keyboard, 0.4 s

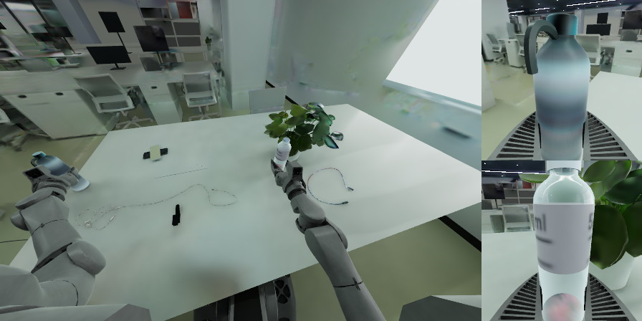R 199 506 487, -4 26 97, 100 0 4, 65. L -871 518 421, -69 32 65, 69 1 72, 65. Base. Camera 629, 0 71 70, 100 0 0

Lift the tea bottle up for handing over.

R> a8 r3 s4 q1 x41 L> d1 x41
